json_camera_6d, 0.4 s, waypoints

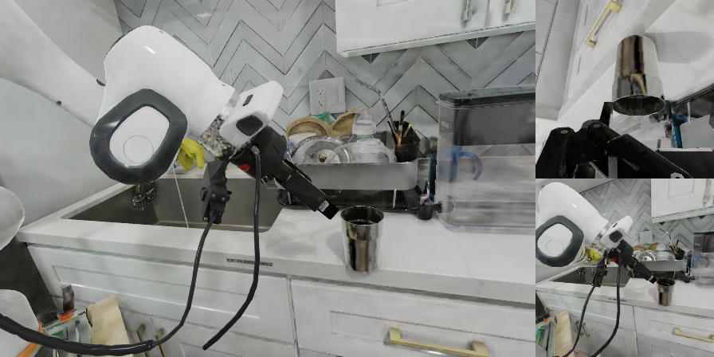R 89 39 442, 74 57 36, -22 -30 93, 88. Camera 323, -12 -94 -33
{"arm": {"position": [0.089, 0.039, 0.442], "rotation": [-0.637, 0.765, 0.094, -0.223, -0.300, 0.928], "gripper": 0.088}}

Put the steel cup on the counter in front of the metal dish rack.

{"arm": {"position": [0.161, 0.092, 0.463], "rotation": [-0.639, 0.762, 0.107, -0.206, -0.303, 0.930], "gripper": 0.088}}
